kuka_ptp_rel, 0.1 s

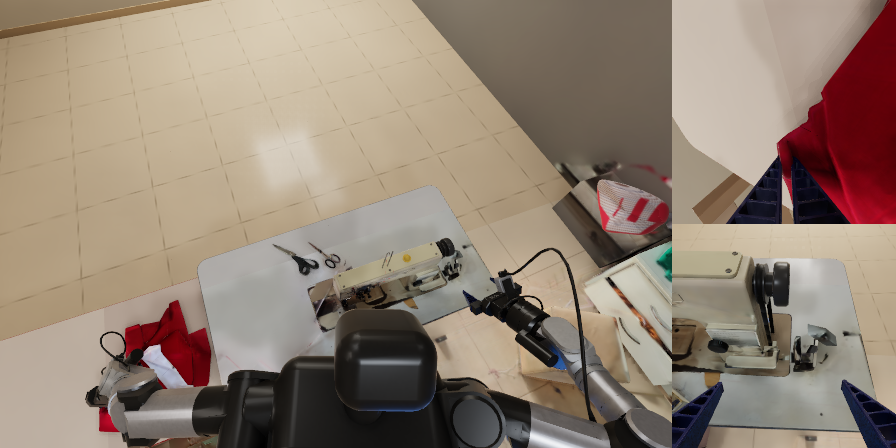R joints 66 -88 -37 -118 21 -14 6, 344 -411 258, 74 33 -58, 41 -91 0, 103. L joints 0 73 -48 -45 56 34 80, 7 805 35, -21 61 -77, 3 -78 -62, 10. Camera 1 51 1290, 48 -1 -88, 0 -100 1

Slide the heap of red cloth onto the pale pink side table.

L: PTP_REL {A1 -0.20, A2 -0.56, A3 -0.11, A4 1.13, A5 -0.25, A6 -0.70, A7 0.33}
L: GRIP(0.0)
